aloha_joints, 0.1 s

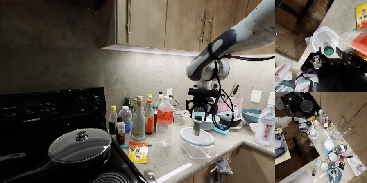R joints 8 31 -23 -96 15 125 30, 662 -132 201, 0 0 -100, 76 65 0, 66. Camera 172 475 490, 89 -42 -20, -42 -91 2
[0.136, 0.547, -0.395, -1.673, 0.264, 2.180, 0.532, 0.75]

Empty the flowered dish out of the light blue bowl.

[0.139, 0.541, -0.396, -1.679, 0.261, 2.180, 0.534, 0.75]
